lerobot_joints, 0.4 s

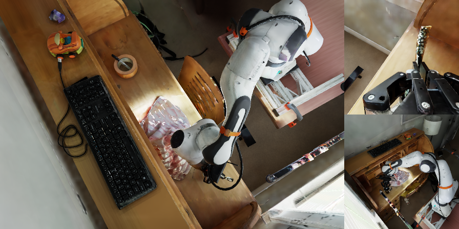R joints 8 35 16 -101 36 121 56, 519 368 133, -36 55 -75, 84 55 0, 11. Camera 759 337 1335, -15 -25 -96, -88 47 1
{"j1.pos": 8.0, "j2.pos": 35.0, "j3.pos": 16.4, "j4.pos": -101.1, "j5.pos": 35.8, "j6.pos": 121.2, "j7.pos": 55.7, "grip.pos": 13}

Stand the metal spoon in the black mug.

{"j1.pos": 7.3, "j2.pos": 35.0, "j3.pos": 17.1, "j4.pos": -101.2, "j5.pos": 36.1, "j6.pos": 121.5, "j7.pos": 55.3, "grip.pos": 0}
